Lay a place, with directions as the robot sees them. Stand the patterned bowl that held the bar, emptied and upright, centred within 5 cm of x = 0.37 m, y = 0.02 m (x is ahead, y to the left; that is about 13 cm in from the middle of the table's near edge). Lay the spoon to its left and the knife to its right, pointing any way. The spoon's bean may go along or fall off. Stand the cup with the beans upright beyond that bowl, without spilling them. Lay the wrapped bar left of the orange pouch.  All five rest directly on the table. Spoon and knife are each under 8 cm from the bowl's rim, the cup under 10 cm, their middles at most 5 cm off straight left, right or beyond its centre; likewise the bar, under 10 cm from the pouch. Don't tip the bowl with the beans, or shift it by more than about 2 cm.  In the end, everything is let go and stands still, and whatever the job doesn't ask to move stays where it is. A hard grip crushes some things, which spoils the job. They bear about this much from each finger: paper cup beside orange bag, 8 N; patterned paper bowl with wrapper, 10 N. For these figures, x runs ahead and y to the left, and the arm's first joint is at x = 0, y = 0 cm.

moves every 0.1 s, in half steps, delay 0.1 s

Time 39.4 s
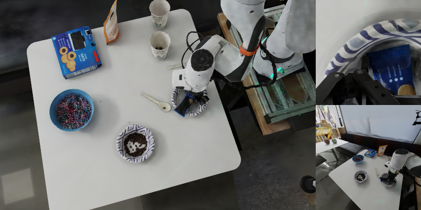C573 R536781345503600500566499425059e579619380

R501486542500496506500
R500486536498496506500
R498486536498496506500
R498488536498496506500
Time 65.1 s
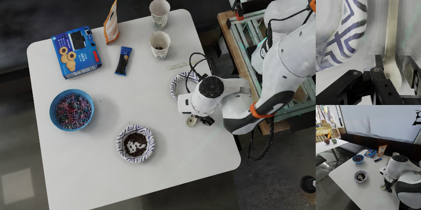C573 R539779320500600500571500430030e604622340

R504496500
R504496500
R506498500
R506498500
R506498500
R506498500
R504498502
hold
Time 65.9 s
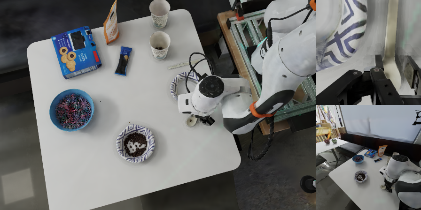C573 R540779320500600500571500430030e604622341

hold
hold
hold
hold
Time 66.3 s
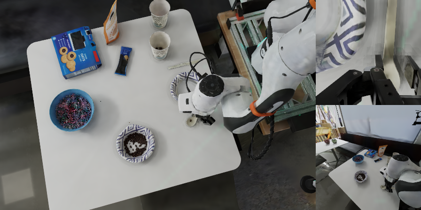C573 R540778320500600499571499430030e604621342

hold
R498472504506496500500
R496442506510494499500
R493428518520486495500
R499426524529482490500
R496440540535478486500
